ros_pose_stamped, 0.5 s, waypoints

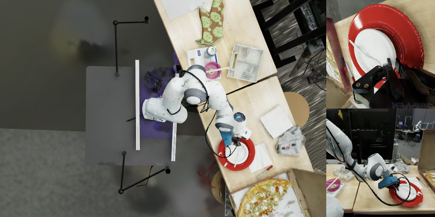R 471 -213 34, 15 -54 -83, -21 80 -56, 17. Camera -68 25 1988, 3 -1 -100, 100 1 3
pose: {position: {x: 0.4707, y: -0.2133, z: 0.0340}, orientation: {x: -0.121, y: 0.949, z: -0.289, w: 0.040}}
gripper: {position: 0.0171}

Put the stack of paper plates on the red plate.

pose: {position: {x: 0.4699, y: -0.2139, z: 0.0346}, orientation: {x: -0.120, y: 0.949, z: -0.289, w: 0.040}}
gripper: {position: 0.0304}
